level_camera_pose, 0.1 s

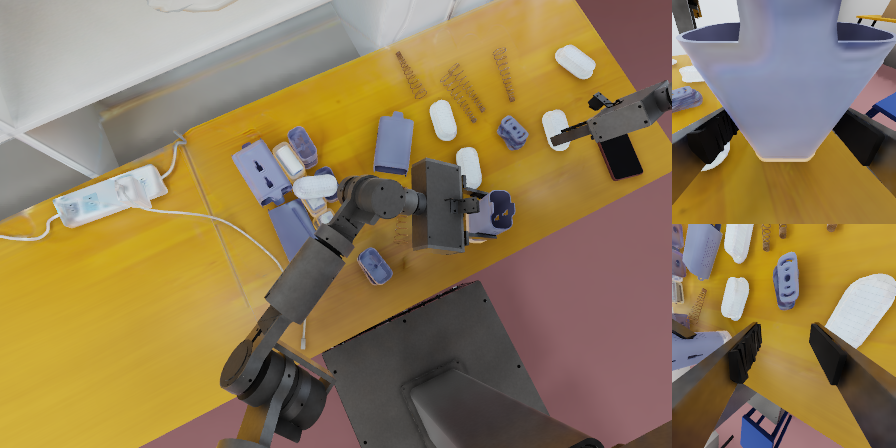R 472 780 346, -53 85 -1, 72 46 51, 45. L 302 780 177, 90 44 -3, -3 -2 -100, 75. Camera 868, 1 98 20, 100 -1 0
R618695336447585499572546551045 L576695294590544497497498400075

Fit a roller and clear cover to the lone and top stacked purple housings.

R618695336447585498572546551043 L575697294590544497497498400034
